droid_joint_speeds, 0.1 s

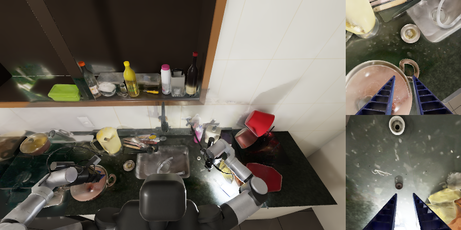R joints -49 -73 33 -102 -78 95 -89, 367 -345 46, 5 -1 -100, 58 -82 4, 31. L joints -54 140 -64 -126 141 39 132, 290 376 182, 42 -27 -87, -54 -84 0, 35. Camera -62 -55 1107, 67 -2 -75, -2 -100 0

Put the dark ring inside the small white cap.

[-0.22, -0.06, 0.38, 0.07, -0.19, -0.17, -0.01, 0.73, 0.00, 0.00, 0.00, 0.00, 0.00, 0.00, 0.00, 0.65]
